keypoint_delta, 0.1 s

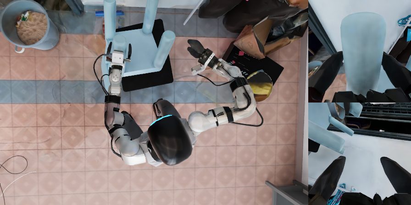R 235 865 193, -78 20 59, -20 -98 6, 82. L -69 1007 217, 11 27 96, 99 5 -13, 79. Camera 1801, 9 99 -5, 100 -9 0

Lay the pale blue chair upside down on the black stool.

R500500500501504500499495500 L475519477464509501543519490
